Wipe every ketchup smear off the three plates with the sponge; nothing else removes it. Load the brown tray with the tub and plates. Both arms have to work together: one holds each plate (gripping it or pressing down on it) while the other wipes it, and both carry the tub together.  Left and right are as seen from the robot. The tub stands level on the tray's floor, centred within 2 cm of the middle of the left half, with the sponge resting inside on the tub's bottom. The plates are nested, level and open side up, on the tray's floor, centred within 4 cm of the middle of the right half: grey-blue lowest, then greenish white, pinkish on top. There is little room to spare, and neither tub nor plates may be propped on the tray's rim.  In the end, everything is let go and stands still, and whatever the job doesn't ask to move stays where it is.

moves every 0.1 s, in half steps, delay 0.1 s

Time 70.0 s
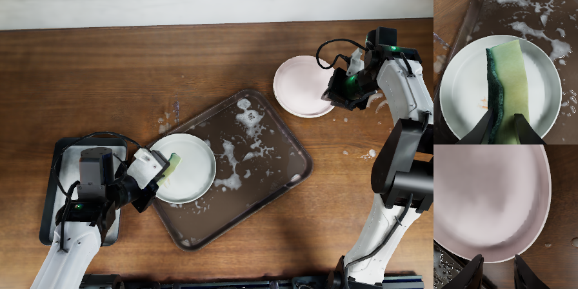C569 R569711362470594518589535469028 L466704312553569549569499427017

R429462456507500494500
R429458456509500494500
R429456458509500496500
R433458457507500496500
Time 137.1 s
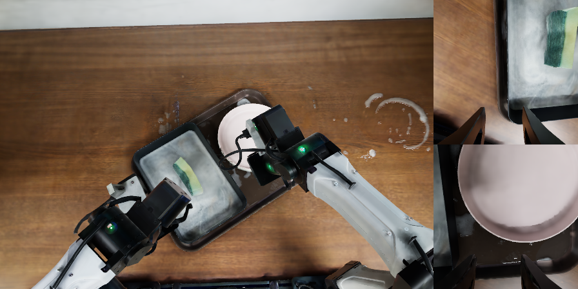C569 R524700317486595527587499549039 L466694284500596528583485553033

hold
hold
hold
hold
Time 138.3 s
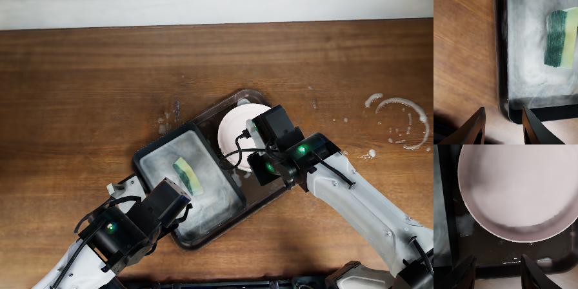C569 R524700317486595527587499549039 L466694284500596528583485553033

done
